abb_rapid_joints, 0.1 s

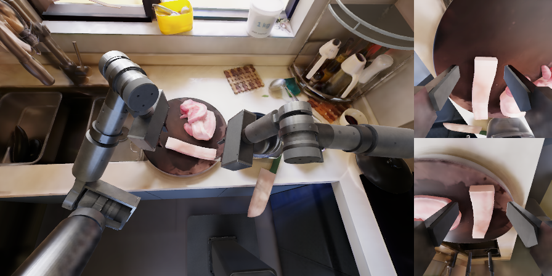R joints -13 100 7 -78 -109 -75 10, 441 96 103, 9 36 -93, -97 22 0, 53. L joints -130 -87 123 -103 -37 129 -127, 491 285 108, -2 -9 -100, 97 -24 0, 50. Camera 249 172 654, 40 -6 -92, -4 -100 5
T_ROB_R: MoveAbsJ [-13.3,99.7,7.4,-78.5,-108.6,-75.1,9.9], vmax, fine, tool0;
T_ROB_R: g_MoveTo 53.2;
T_ROB_L: MoveAbsJ [-129.8,-87.2,123.5,-102.6,-36.5,128.6,-127.3], vmax, fine, tool0;
T_ROB_L: g_MoveTo 49.8;

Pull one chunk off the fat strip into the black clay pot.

T_ROB_R: g_MoveTo 52.5;
T_ROB_L: MoveAbsJ [-130.0,-86.6,123.7,-102.6,-36.8,128.2,-127.4], vmax, fine, tool0;
T_ROB_L: g_MoveTo 50.4;
